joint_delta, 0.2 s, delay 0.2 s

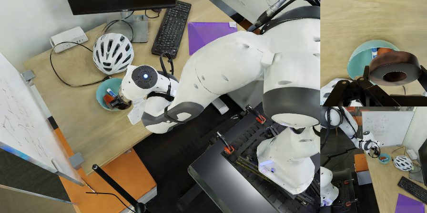R joints 57 29 -25 -126 -1 175 39, 562 327 159, 42 7 -91, 2 100 8, 75. Camera 121 510 987, 34 -30 -89, -65 -76 1

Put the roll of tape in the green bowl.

R393695523665482612445460
